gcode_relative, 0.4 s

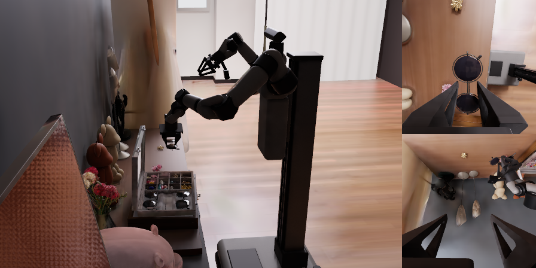R 280 -253 399, 78 0 -62, 2 100 2, 89. L 434 -72 109, 2 -28 -96, -100 -6 -1, 38. Camera 482 1800 838, -9 -93 -34, -100 10 0

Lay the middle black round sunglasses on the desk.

T2 G91 G1 X-5.2 Y-48.5 Z-2.0 A0.0 B0.1 C0.0 S33.1
